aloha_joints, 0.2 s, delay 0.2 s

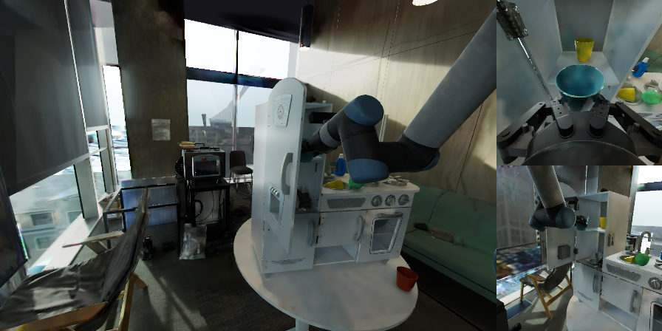R joints -192 -72 135 -213 -91 0, 586 11 638, 84 -19 -51, -22 -98 0, 64. Camera 49 492 754, 88 -41 -23, -41 -91 3
[-3.347, -1.255, 2.360, -3.715, -1.586, 0.007, 0.75]

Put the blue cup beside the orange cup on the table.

[-3.545, -1.090, 2.519, -4.044, -1.695, 0.069, 0.28]
